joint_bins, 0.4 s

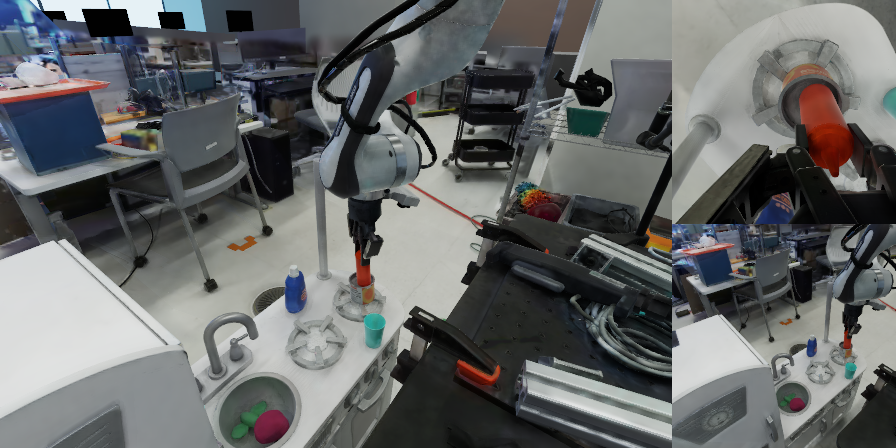R joints 0 69 -11 -88 25 155 -86, 619 -124 153, -2 1 -100, -86 50 2, 33. Camera 239 421 642, 56 -65 -52, -76 -65 0

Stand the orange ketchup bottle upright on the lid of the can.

128 128 128 128 128 128 128 0
